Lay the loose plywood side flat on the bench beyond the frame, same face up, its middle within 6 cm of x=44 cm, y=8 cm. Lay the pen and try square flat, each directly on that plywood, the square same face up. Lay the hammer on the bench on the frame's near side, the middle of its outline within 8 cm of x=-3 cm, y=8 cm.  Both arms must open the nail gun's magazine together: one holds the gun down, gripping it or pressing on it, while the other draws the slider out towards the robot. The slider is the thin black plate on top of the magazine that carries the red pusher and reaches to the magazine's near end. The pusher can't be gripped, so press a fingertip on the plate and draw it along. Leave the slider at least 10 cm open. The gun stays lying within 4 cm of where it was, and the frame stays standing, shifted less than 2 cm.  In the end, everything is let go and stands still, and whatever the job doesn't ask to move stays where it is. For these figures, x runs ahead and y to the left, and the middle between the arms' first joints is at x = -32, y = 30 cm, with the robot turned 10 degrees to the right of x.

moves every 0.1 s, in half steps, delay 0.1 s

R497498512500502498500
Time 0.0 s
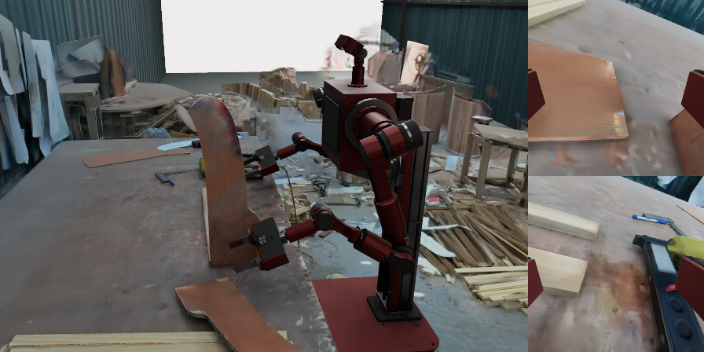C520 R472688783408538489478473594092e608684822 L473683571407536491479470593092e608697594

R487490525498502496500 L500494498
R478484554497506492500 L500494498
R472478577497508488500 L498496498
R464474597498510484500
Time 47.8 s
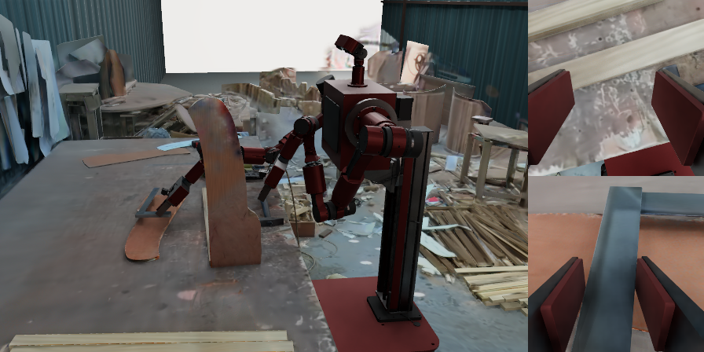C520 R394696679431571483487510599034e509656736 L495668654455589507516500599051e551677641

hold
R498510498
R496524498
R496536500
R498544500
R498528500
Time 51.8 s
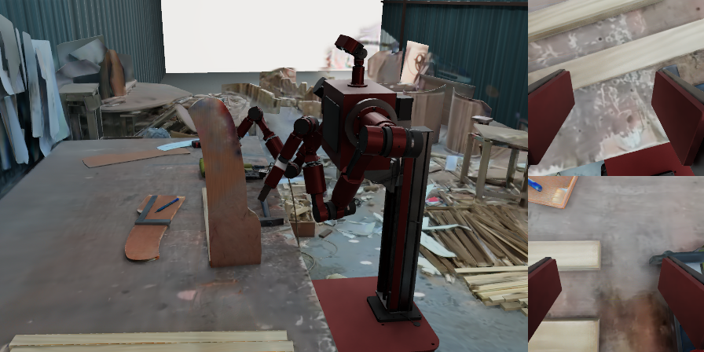C520 R444682784441580488484503599066e529688785 L495668654455589507516500599051e551677641

R547500622503500494507
R547500622502500496500
R547502622504500496500
R546502620505500494505
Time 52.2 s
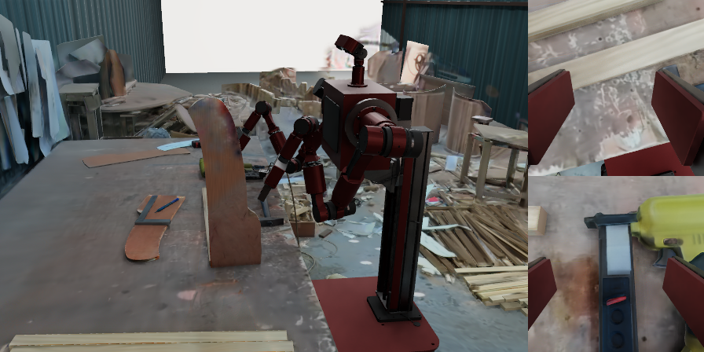C520 R454682811444582490483501599073e532688803 L495668654455589507516500599051e551677641

R548500620503500494505
R541500607e533490582
R536500592502502496500e534488574
R525500565
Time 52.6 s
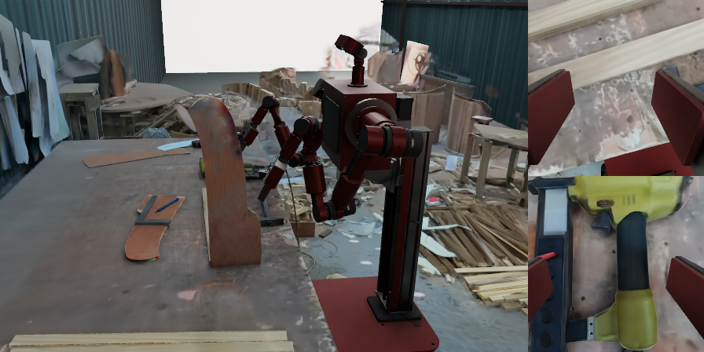C520 R463681834447584491484500599078e537686818 L495668654455589507516500599051e551677641

R514500538
R506502515
hold
hold
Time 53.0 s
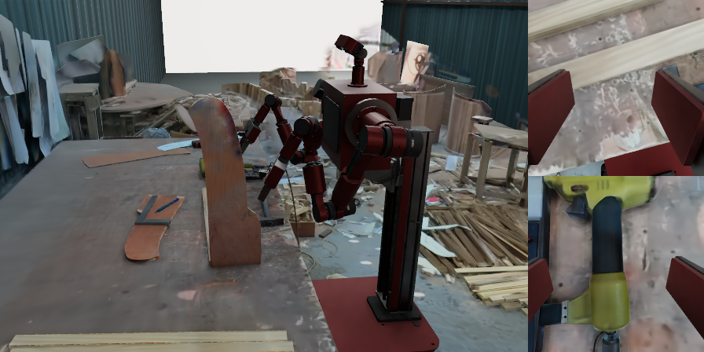C520 R465682838447585492484499599078e540685823 L495668654455589507516500599051e551677641

hold
R494512499
R488524497
R475550491500498500500
R461572488
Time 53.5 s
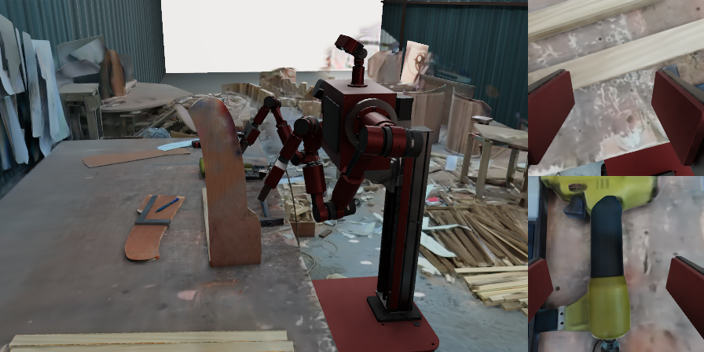C520 R462687838447584491483499599078e541687820 L495668654455589507516500599051e551677641

R461576488500498498500
R463570488
R471550493
R481534494
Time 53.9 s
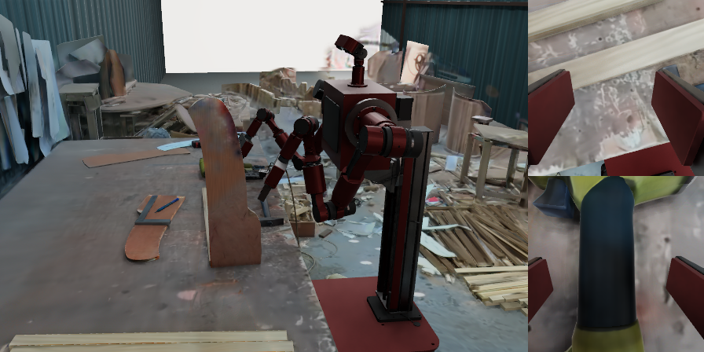C520 R454701835448585491482500598078e544689814 L495668654455589507516500599051e551677641

R488520497
R494512497
R498504500500498500460
R500500500500498500460
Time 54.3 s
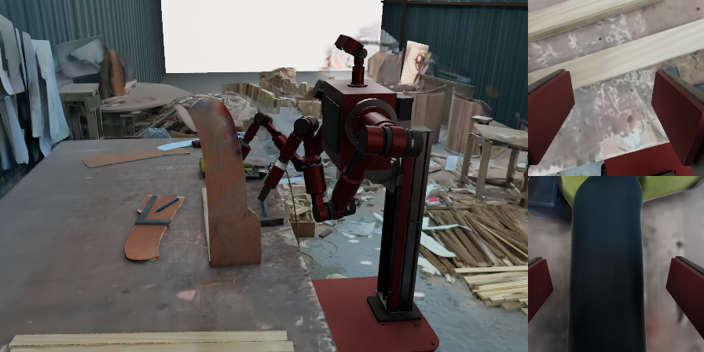C520 R452704835448585491482499598053e544690813 L495668654455589507516500599051e551677641

R500500500500500500460
R500502500500500500460
R500500500500500500460
R500500500500500500460
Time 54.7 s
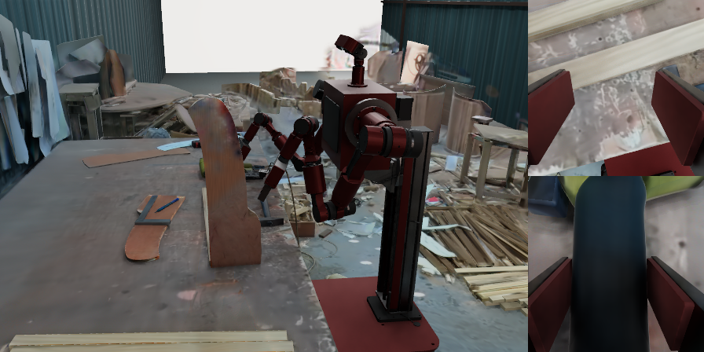C520 R452704835448585490481500598046e545690813 L495668654455589507516500599051e551677641

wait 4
R502496500500504500490 L493504513502502500500
R502492498500506500490 L487506527504504502500
R504496496500512500490 L474510556506506505500
R507498495500520500490 L463514581507510507500e541500531
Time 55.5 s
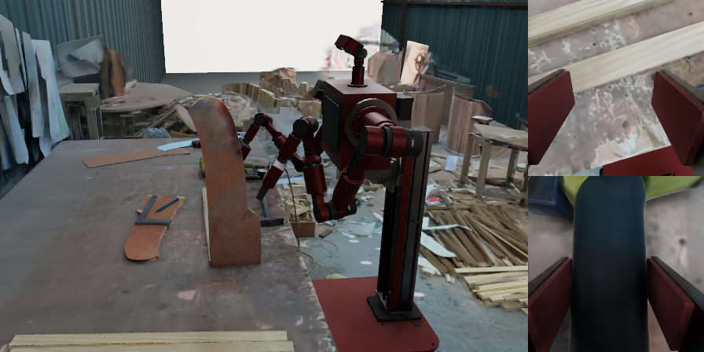C520 R453704834448585493485499599046e545691811 L491669661452587511519498598051e554677643

R509500493500524500490 L455520598509514509500e545500531
R511500493500526500490 L450522611511514511500
R511500493500526502490 L451522615511516511500
R511500491498526502490 L451522615513516511500
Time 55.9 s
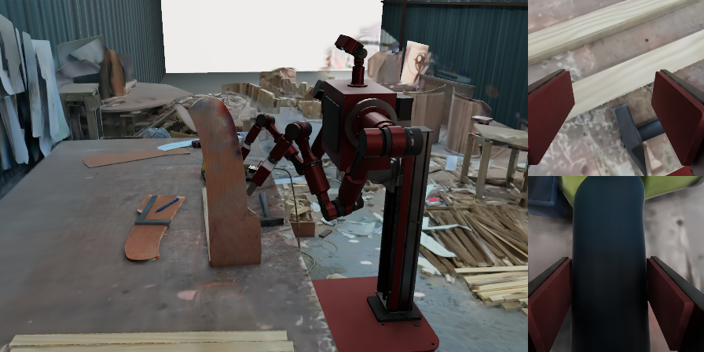C520 R455704833447585503504499600046e546692804 L481673684447582523530493595051e560677647

R511500491498526500490 L459524618515518514500e525498515
R511502493498528500490 L469524621515520514500e529500515
R511500491500528500490 L479526624516522516508
R513500491500528500490 L485526623518524518508
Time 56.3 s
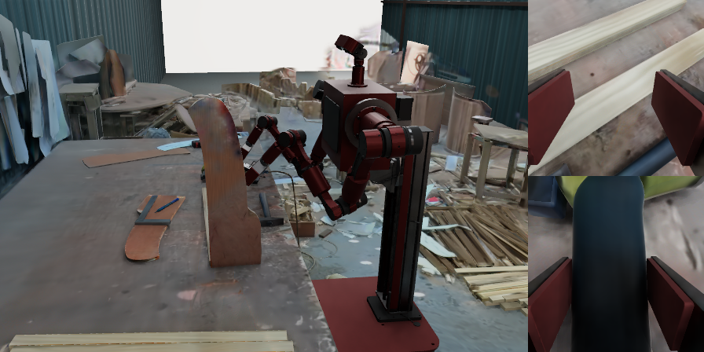C520 R457704832449585514524499597046e547694796 L473678711443571541545486588057e564678649

R511502491498526500490 L497528622520528520509
R511502491498526500490 L505526625520528520507e532508501
R511500491500528500490 L513530624520530520510e535504510
R511500491500528502490 L519526625524530521509
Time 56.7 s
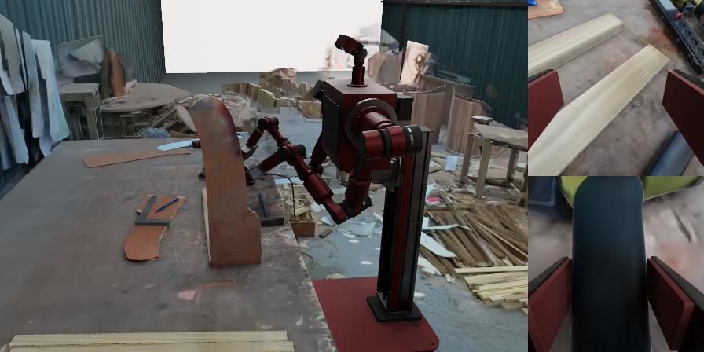C520 R460704830453585524543498590046e547694789 L474683739445554563566482573073e567680646

R511502493498524502490 L521528621524530523511
R511504495498520500490 L523530621524532523509
R507506495498516500490 L517524606520528520508e477486510
R502506496500510500490 L514520592518522518506e472476519
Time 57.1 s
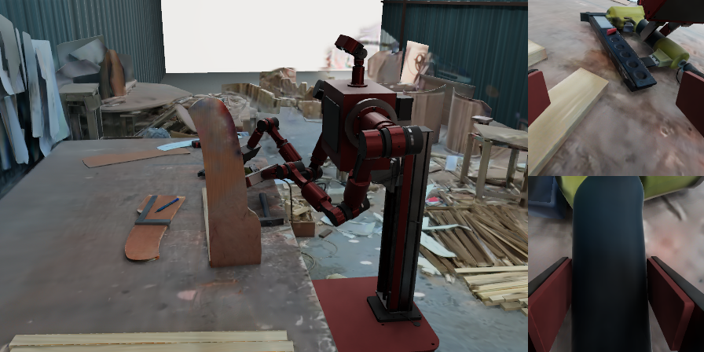C520 R461704829456584530555498584046e547694783 L478691764454534582584485553089e564680645

L511510566515514510500
L504504535505510507500
L500500516502504504500
Le505496507
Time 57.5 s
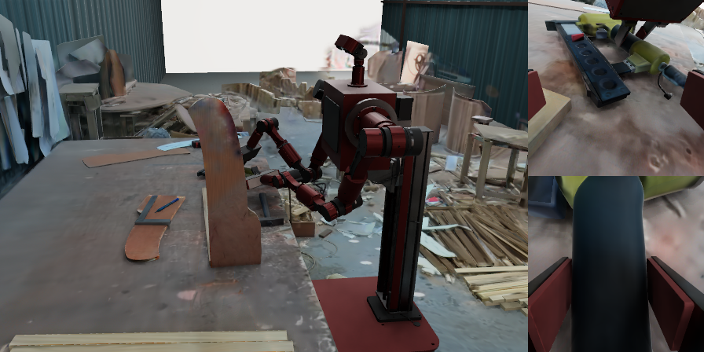C520 R461704829456584531556498583046e547694782 L480692774459525588588486545090e559677647

hold
hold
hold
L503502510500504500500
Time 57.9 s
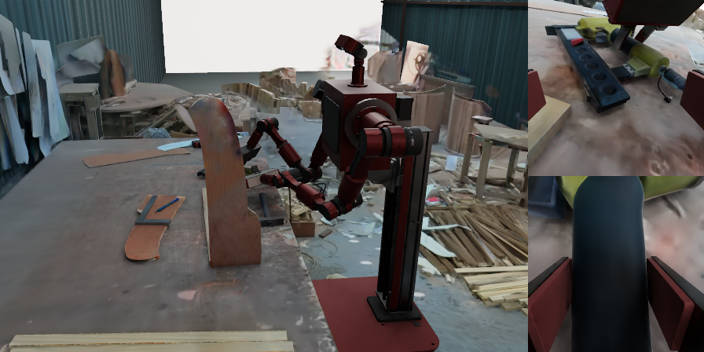C520 R461704829456584531556498583046e547694782 L480692774459525588588487545090e557676647

L506504519498510500500
L512510539496520502500
L518514560494528503500e399434507
L512524554492526503500e405416522
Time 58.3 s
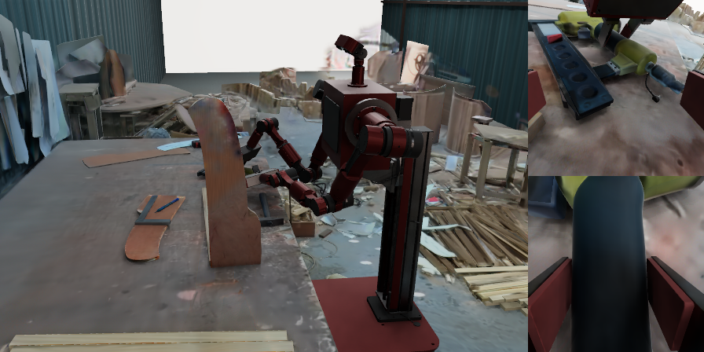C520 R461704829456584531556498583046e547694782 L483697783472529592594488532090e547669648

L509528547496520500500
L504528521498510498500
L506528505e511482527
Re502500500 L508516501503500494500e511498511
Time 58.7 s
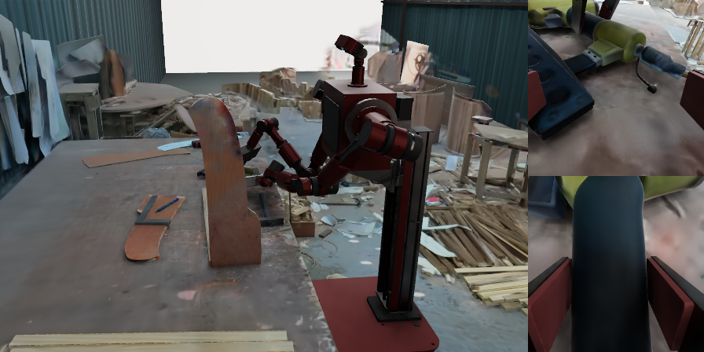C520 R461704829456584532556498583046e547694782 L484700788480529593597493523090e537658653

L508514499
Re502500498 L504514496e502504498
L507514495
L507516495
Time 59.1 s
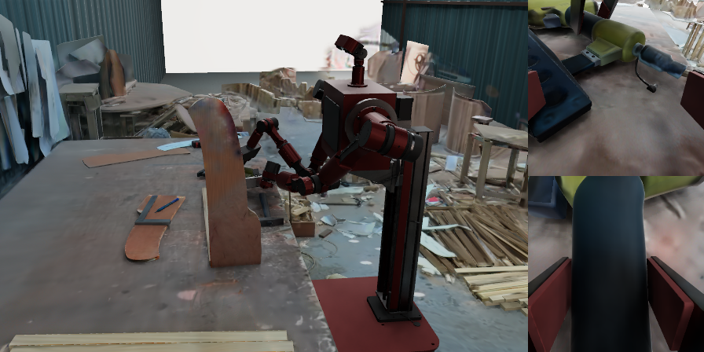C520 R461704829456584532556498583046e547694782 L484701788479528594597493524091e538658654

L505514494
L509510495
L511510493499502494500
L520512486494504495500
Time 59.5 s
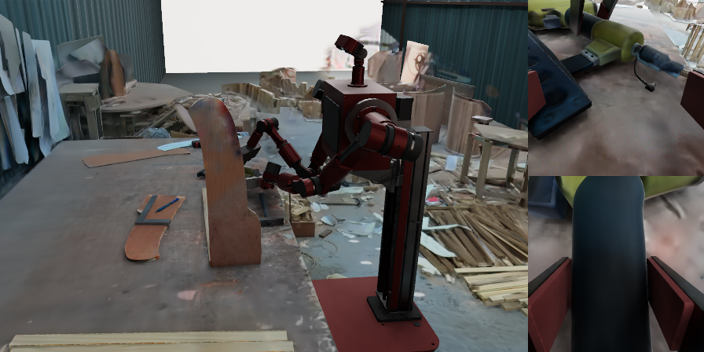C520 R461704829456584532556498583046e547694782 L485701788480528594597493523091e539660652

L528512479493506493500e517542470
L542518466488514499500e540558468
L556514462487514495500
L559516456484516496500
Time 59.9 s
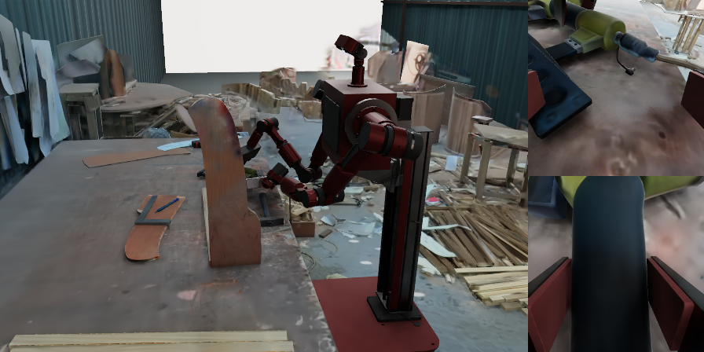C520 R461704829456584532556498583046e547694782 L493702782488534593598493516091e543668646

L559518454484516496500
L557516456484516496500e540534484
L559514456482516496500e547530495
L554512464485512492500
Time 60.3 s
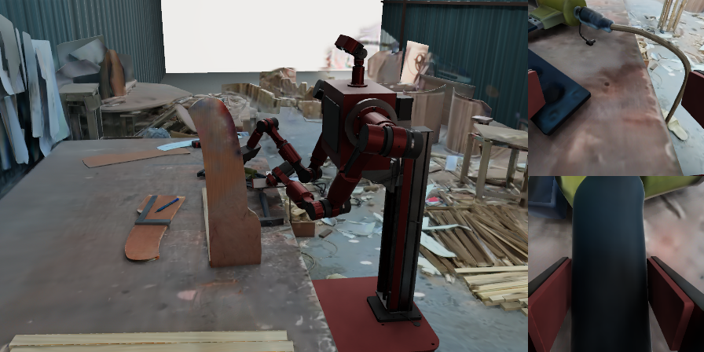C520 R461704829456584532556498583046e547694782 L505703773500545589600494504091e548676641

L546514467488512495500
L531512475492508495500e532512505
L520510484492504495500e542508521
L513502495495500493500
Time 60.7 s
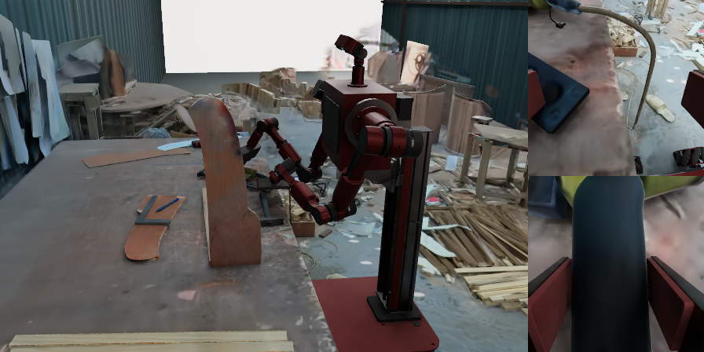C520 R461704829456584532556498583046e547694782 L511703768506550587600494497091e553678641

L504496500
L499480508e523488533
L495468512e527482545
L499456508
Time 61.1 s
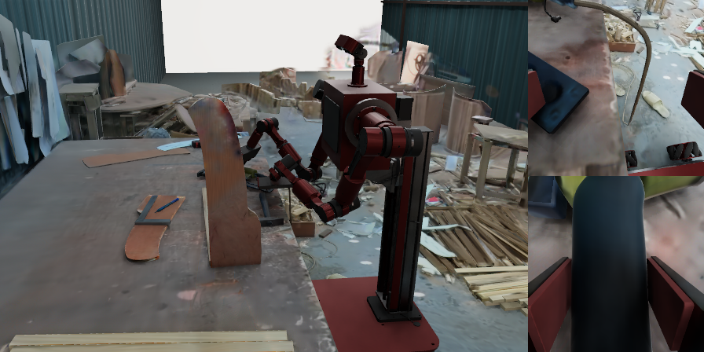C520 R461704829456584531557499582046e547694782 L512702769507553585599490498091e556677645

L500448504
L500472502
L500494500e513498511
Le515498510
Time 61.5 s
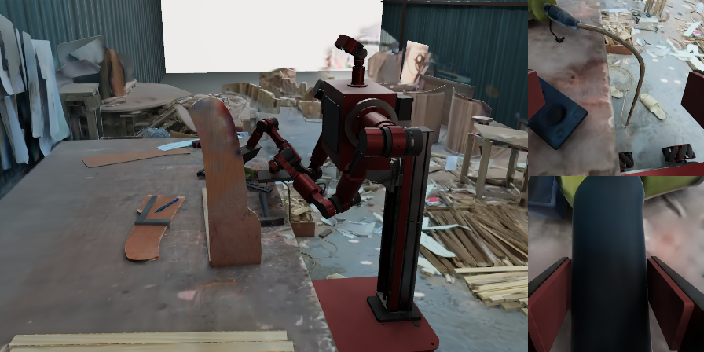C520 R461704829456584531557499582046e547694782 L512696769507553585600490498091e558675649

hold
hold
R500496500500496500490 L499488488
R498492502500494500490 L499480476
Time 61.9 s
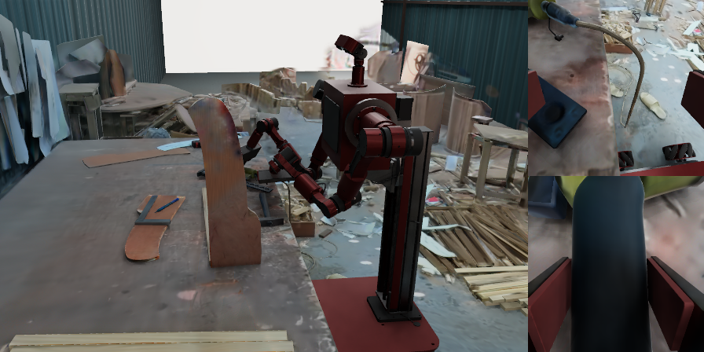C520 R461704829456584531557499582046e547694782 L512695768507552585599490498091e559676649

R494496503500486500490 L493464449502498502500
R491498505500478500490 L488450422e529520489
R491498507500476500490 L462454407499488506500e533520489
R489498507502472500490 L436460401501476508500
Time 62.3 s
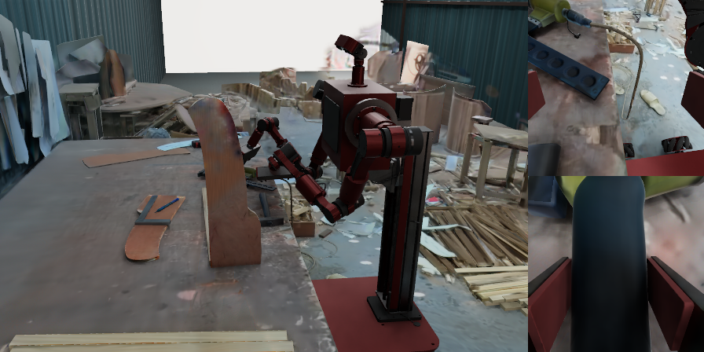C520 R461704830453585525547500588046e547694787 L507685753502552585600493502091e562679645

R487500509502472500490 L435468409501476508500
R487500509502472500490 L440474421501478508500
R489498507502472500490 L459484447501486506500
R489498507500472500490 L477492469500492504500e513502505
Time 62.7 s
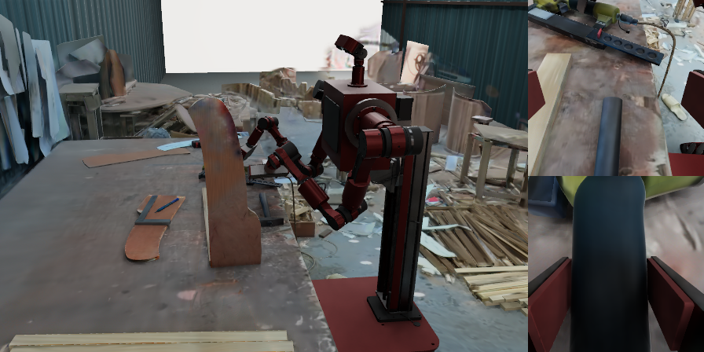C520 R458704831449585515528500596046e547694795 L495678737486550585598499517091e564683641

R487498509500472498490 L490498485e515496514
R487498509502472500490 L498500496
R489500507502470500490
R489500507502472500490
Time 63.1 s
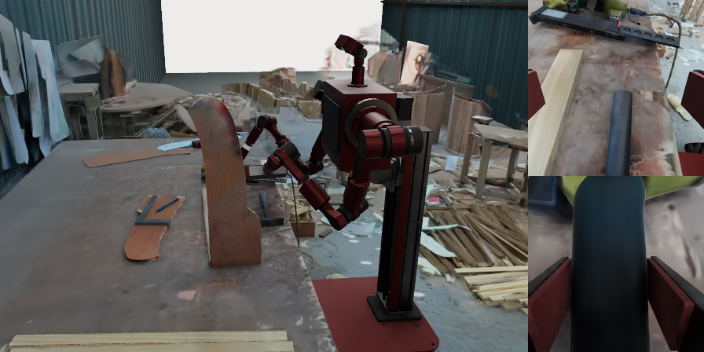C520 R455704833447585504508500600046e547693803 L494679735484551585598499519091e565683642

R489498509502472500490
R489498507502470500490
R489500507502474500490 Le511496513
R491504507502478500490 Le512494515
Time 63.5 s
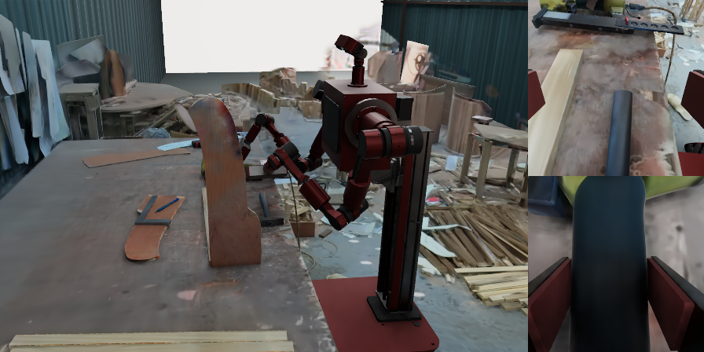C520 R453705835448585495489500599046e546691811 L494679735484551584598500519091e566683642

R494504503502484500490
R496504502502488500490
R498502502502492500490
hold
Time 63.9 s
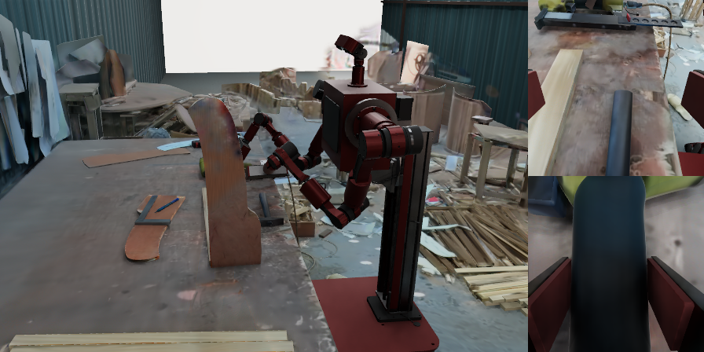C520 R452705836448585491482500598046e545690814 L494679735484551585598499519091e567682643

hold
hold
R500500498502498500533
R500500498502498500533
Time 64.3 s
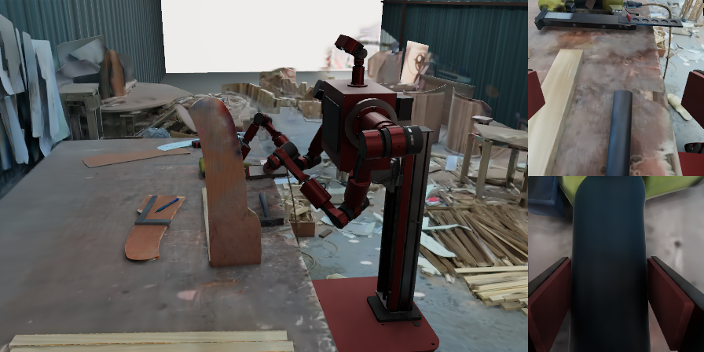C520 R452705836448585491480498598057e545690814 L494679735484551585598499519091e567682644

R500500500498500500521
hold
hold
hold
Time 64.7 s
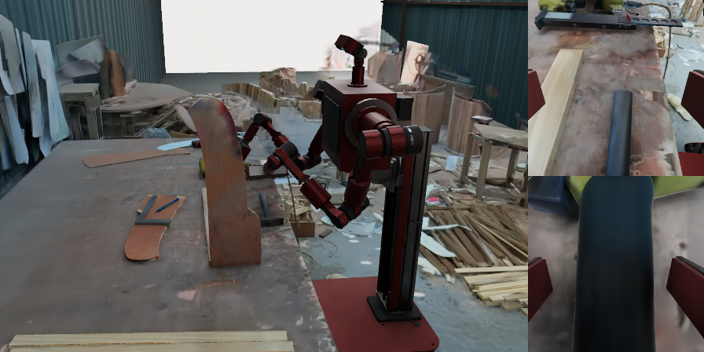C520 R452705835448585490479499598079e545690814 L494679735484551585598499519091e567682644

R506492501
R510484501
R520464504
R531450507
R539434510502500500505
